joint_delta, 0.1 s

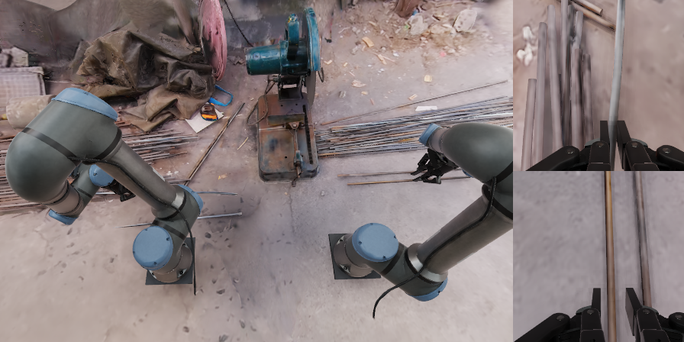R joints -129 -111 -118 -57 108 -132, 311 -645 126, 0 40 -92, 100 0 0, 24. L joints -26 -112 -135 -48 77 153, 303 514 52, 3 -47 -88, -100 -6 0, 10. Camera -196 35 1200, 46 -2 -89, -3 -100 1

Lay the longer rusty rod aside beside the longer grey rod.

R500500500500500500501 L613481409579545601490
